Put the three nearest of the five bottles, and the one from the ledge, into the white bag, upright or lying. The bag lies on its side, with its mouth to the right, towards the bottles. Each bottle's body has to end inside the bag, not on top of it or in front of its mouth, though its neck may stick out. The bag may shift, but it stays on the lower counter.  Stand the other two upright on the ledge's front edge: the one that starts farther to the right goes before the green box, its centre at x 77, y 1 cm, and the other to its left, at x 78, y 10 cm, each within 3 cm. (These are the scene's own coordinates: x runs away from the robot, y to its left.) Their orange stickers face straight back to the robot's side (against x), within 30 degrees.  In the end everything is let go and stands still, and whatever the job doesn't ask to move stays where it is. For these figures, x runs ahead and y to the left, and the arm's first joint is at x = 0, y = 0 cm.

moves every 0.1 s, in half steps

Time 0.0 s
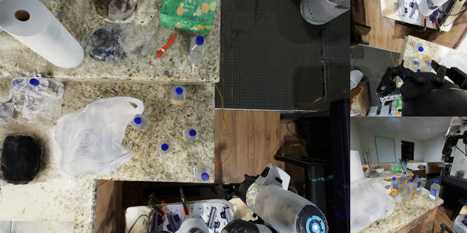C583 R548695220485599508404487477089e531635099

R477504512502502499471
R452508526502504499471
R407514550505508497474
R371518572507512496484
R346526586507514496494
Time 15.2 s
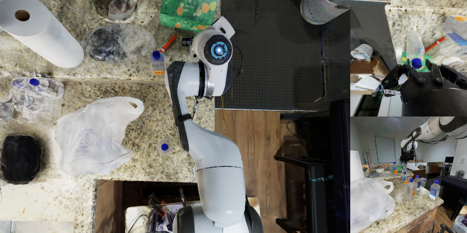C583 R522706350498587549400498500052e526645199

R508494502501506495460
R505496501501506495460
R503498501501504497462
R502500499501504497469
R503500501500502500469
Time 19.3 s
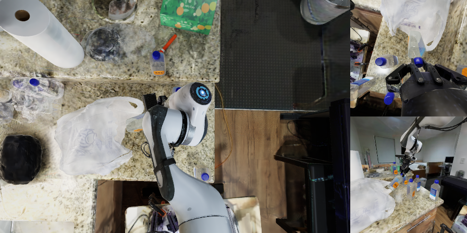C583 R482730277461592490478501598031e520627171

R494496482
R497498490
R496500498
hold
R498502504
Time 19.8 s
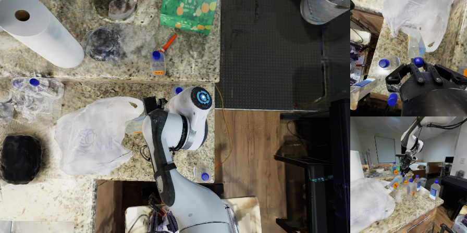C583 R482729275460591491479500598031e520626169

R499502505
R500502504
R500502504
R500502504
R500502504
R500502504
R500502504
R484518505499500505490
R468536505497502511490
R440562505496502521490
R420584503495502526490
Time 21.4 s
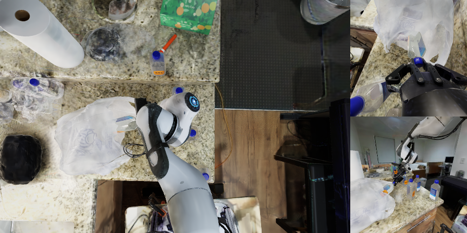C583 R459747275439578488484502599031e516633182

R414532516500496523490
R413532519502494522490
R414534520502494522490
R412536520500494523490
R412540520500492523490
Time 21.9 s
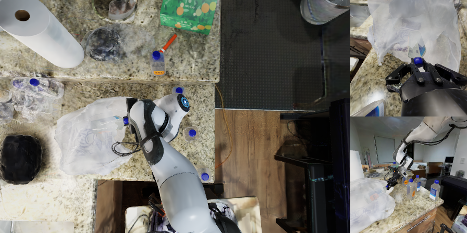C583 R443753275428569486483502599031e513638190

R413542521501492525490
R413544521499492526490
R414544520498492529490
R414542520498490529490
R430534518499490526490
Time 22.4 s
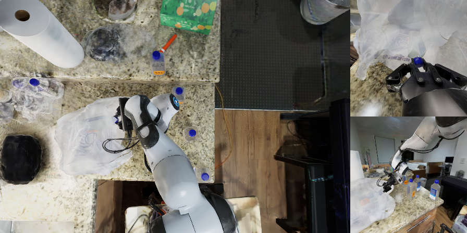C583 R428761277420557483481502598031e510647200

R441526518500492523490
R463512515501492518517
R479500512501494513517
R489492509501494509517
R494488506502494508510
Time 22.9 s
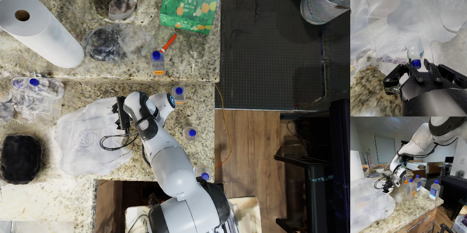C583 R422765279417552482480502598047e509653205

R498488504501494506500
R498490501501494506500
R501496502502496503500
hold
hold
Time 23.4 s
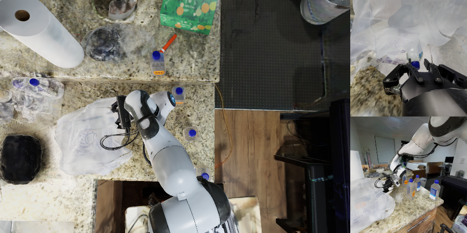C583 R422763279416550481478501598048e509654205

hold
hold
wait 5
R525486495502500492500
R549474492504500484500
R590446484507500468500
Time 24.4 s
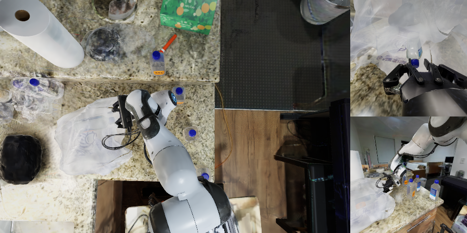C583 R425763280417553481477499597048e510652204

R624418471509500455500
R636384452512498442512
R635358434514494434512
R622342419520492428509
R610338412521488425500
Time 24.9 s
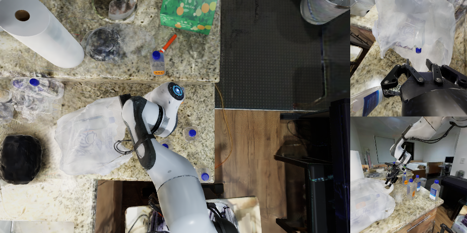C583 R449743277444581482469500595060e513636186

R610346419524484427500
R613360431526480429500
R618384460529472434500
R619404485530466441500
R615430518531458447500
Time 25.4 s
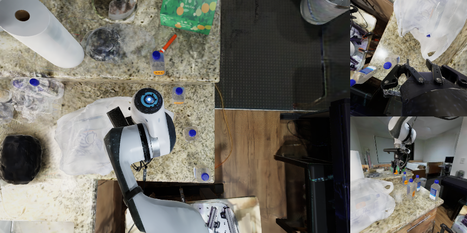C583 R471718271488599493451500587060e517625164

R611448542532452451500
R604470571532442460500
R599484593531434466500
R595504618531428474500
R593520633531424477500
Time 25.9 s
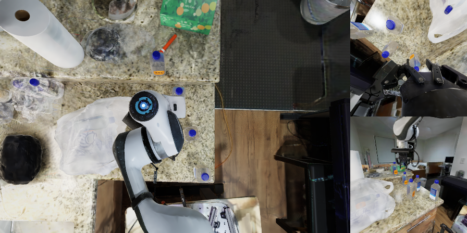C583 R492713285512598514423500563060e518625163

R585540636529428483500
R576556629527430486500
R548564593520448491500
R526566559513464495500
R503544528510478497500
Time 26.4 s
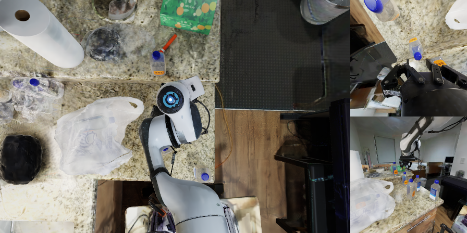C583 R506723304512595529407501536060e519628172

R489522513506486499500
R487502505507490500500
R488494503507492500500
R489494502507494500500
R488494500505494501500
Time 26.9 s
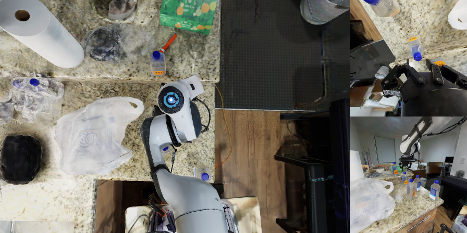C583 R506725306511595531405501533060e518628174

R491496496504496500500
R491496493
R495496491
R498496492
R501496495
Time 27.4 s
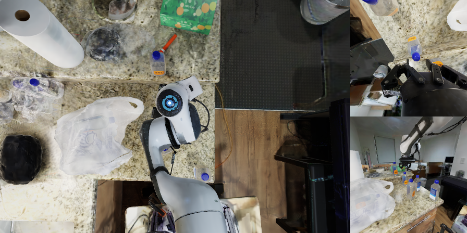C583 R505725306511594532405501531060e518628173

hold
hold
hold
hold
hold
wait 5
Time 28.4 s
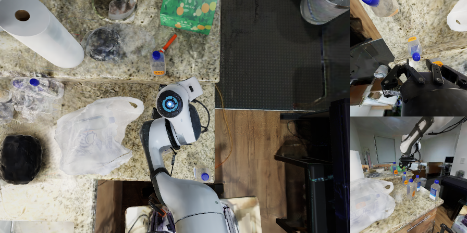C583 R505724305511594532405500531060e518628172

R501516506
R502530508
R502544511
R502554515
R502550515
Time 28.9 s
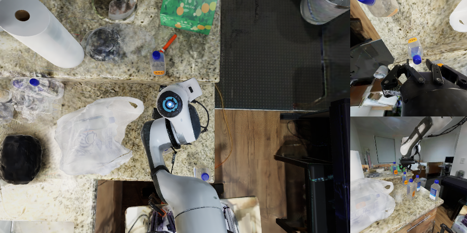C583 R505730305511594532405501531060e518629174

R502542515
R503526512
R502514511
R502506508501500502460
R502502508501500502460
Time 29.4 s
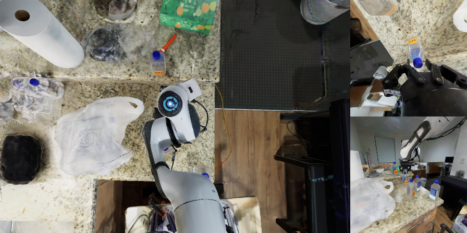C583 R505734306511594532405501531052e518630177

R501502506501498502460
R500502507501498502460
R499504505500498500463
R498504504500498500470
R499504503500498500470
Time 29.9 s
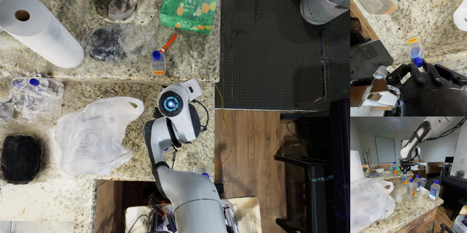C583 R505733307511594532405500531030e518630177

R499504503500498500470
R499504503
R498504501
hold
hold
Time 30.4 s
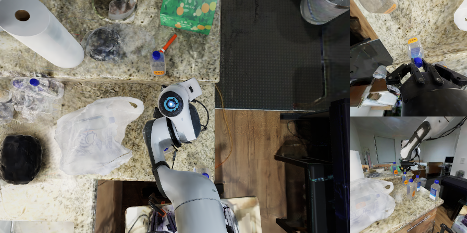C583 R505733307511594533405500531030e518630177

R500478496
R498452489
R499400482
R500350472
R508310474
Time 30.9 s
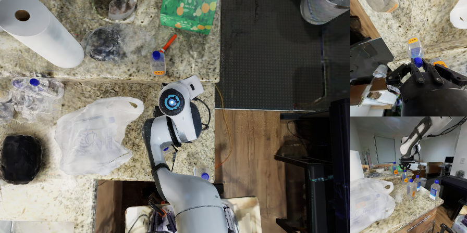C583 R506724307511594533405500530030e518629174

R512292481497498499490
R527316514497494499490
R542348547496492500490
R551392591496488500490
R554424626496486500490
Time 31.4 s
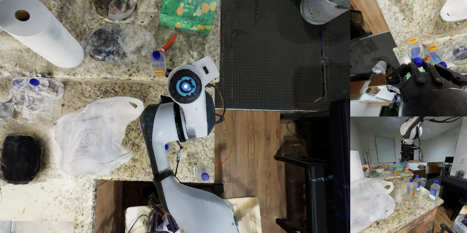C583 R512694313508593535403499525030e520628171

R520460639495488499490
R485484636495488499490
R450512608496492498490
R433526579497494499490
R446542546
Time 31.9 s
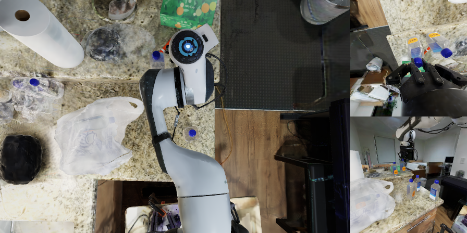C583 R509697333506594534402500518030e517638190

R464548521
R483536510
R494522506
R497504499
R498496492
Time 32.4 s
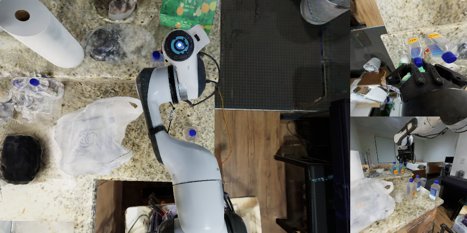C583 R506704336506594533401501516030e516641194

R498496492
R498496492
R498496492
R498496492
R499496491
R499496491
R499496491
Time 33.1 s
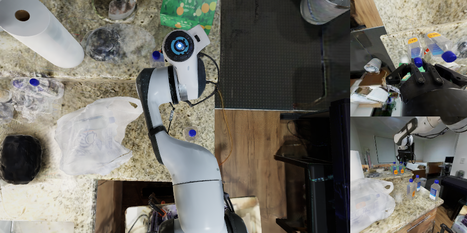C583 R506704336506594534402500519030e516641194

R499496491
R500498493
R502498496
R504498500
R505498501
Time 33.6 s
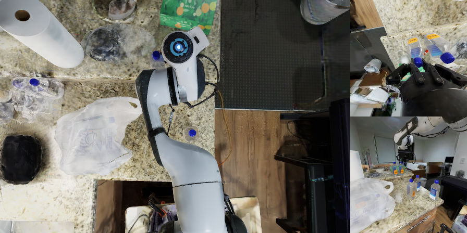C583 R505704335506594533402500519030e516640193

R504498502
R504498502
R504498502
R501498502
R501498502
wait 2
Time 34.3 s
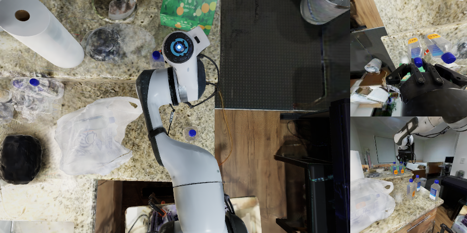C583 R506704335506594533402500519030e516640193

R498498501500500500530
R499498503500500500530
R499498503500500500530
R499498503500500500522
R499498503500500500513
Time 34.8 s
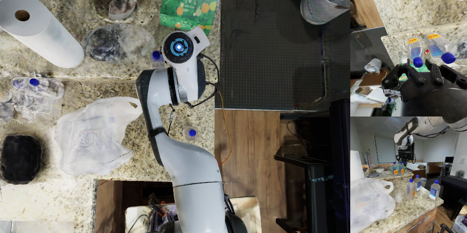C583 R506704335506594533402500519058e516640193

hold
hold
hold
hold
hold
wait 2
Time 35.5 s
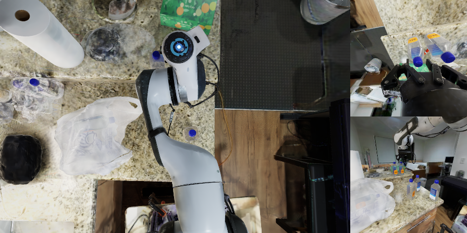C583 R506704335506594534402500519061e516640193

hold
R499478494
R497456488
R497434460500506500500
R496422435500512500500
R495430389503524498500
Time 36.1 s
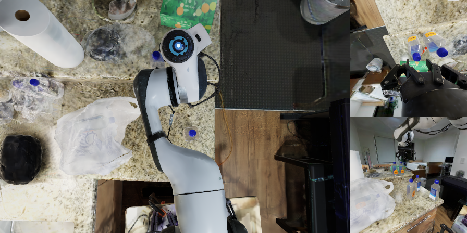C583 R505694333508593535403499522061e516637189

R491448352505534497500
R486478315505540497500
R485500293505546497500
R483526287508548498500
R483544287508548498500
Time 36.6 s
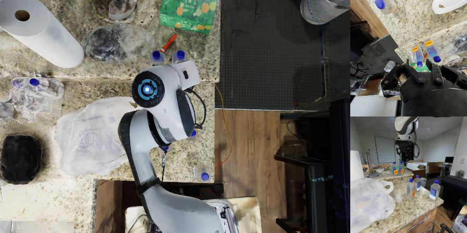C583 R502688306521591535413502549061e518626166

R478566294508546498500
R475580301508546498500
R473592309508546498500
R474600315505546497500
R475604324505544497500
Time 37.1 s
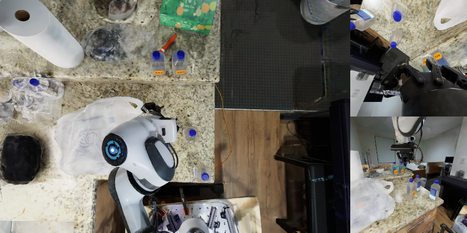C583 R494701274534589532431501572061e521622146

R476606330504544495500
R480606344504540495500
R484606359504536495500
R493592397502526496500
R503578431501518497500
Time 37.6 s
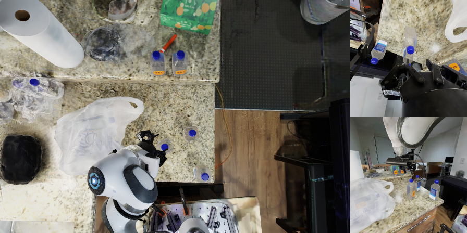C583 R488719251543586525449500586061e521622138

R509550460500510500500
R510530478
R506518487
R503512489
R502512492
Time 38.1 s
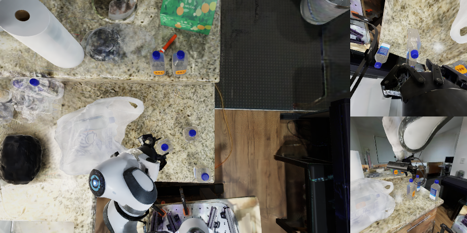C583 R489723248545586524452501588061e521622138

R502512492
R502510492
R502508492
R501502495
R500500496
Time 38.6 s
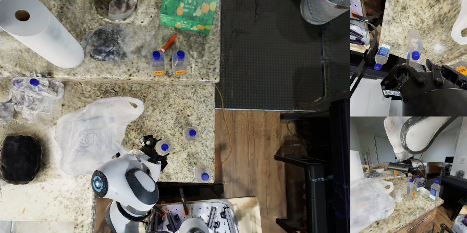C583 R489725247544586524452500588061e521622137

hold
hold
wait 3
R501514502
R504528502500504500500
R509542504500508500500
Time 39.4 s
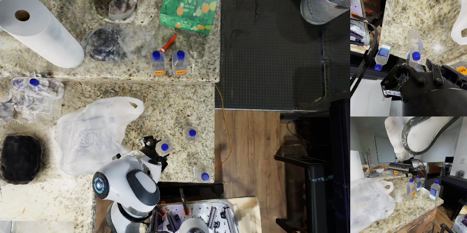C583 R490726247544587524453500588061e521622137

R510552506499510498500
R511550510499508498500
R511544514499506498500
R509530515
R507518517
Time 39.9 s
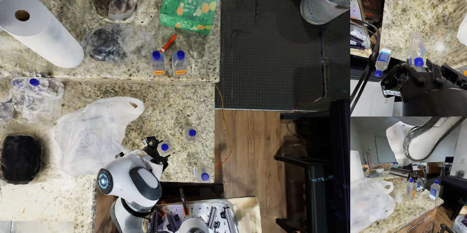C583 R491733246544587521456500590061e520622140

R506508515501502497460
R505504513501502497460
R505504513501502497460
R505504513501500497460
R503504512501500497462
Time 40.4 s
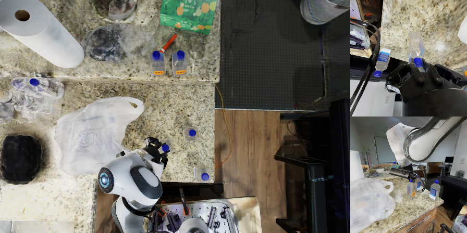C583 R492733247545587522457500590031e520622141

R499504510499500498469
R497504506499500498469
R496504505500500500469
R497502502
hold
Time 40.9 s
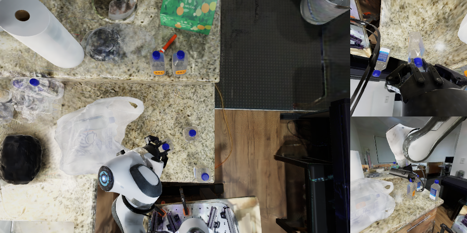C583 R491733248545586522457500590031e519622142

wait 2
R500478500
R501454502498500504490
R500440512492502514490
R500430519486504524490
R501432534478504541490
R501440546472504554490
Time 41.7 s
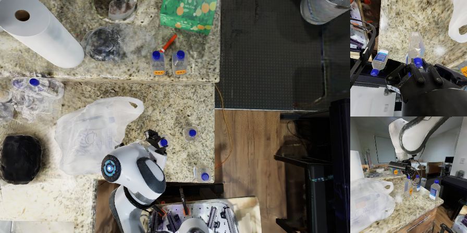C583 R490727253533593516460499592031e520622143

R495454559468502563490
R484468572467502570490
R470490583468502572490
R460506589468502572490
R452520589470502567490
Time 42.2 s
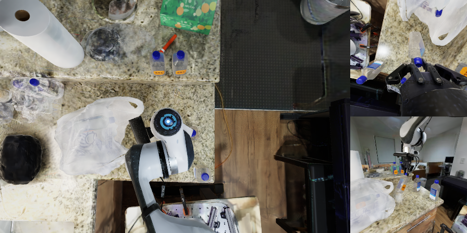C583 R487725266489599497467499594031e521623155

R449526586474500562490
R451522571480498549490
R456514556486496539490
R465496532491494524490
R474478515496494516490
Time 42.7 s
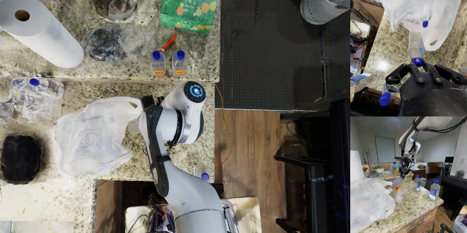C583 R482735278465593488471502596031e518628174

R482466501499492510490
R485460495501492509490
R488462491501492509490
R489464490501494509490
R492470491500496507490
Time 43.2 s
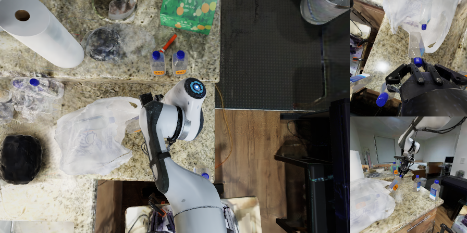C583 R480732279463592487469501595031e517629175

R497478490
R497486490
R496494493
R497502495
R498506497
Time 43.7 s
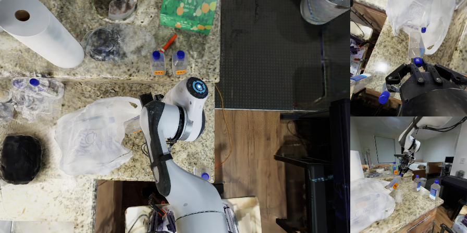C583 R480729278461591486467500595031e518628174

R501506497
R502506496
R501506497
R502504499
hold
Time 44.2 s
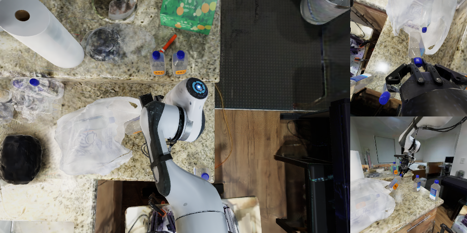C583 R480730277461591486467501595031e518629174

hold
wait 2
R493522504497498511490
R485544506494496522490
R477584512487490538490
R473618518480486549490
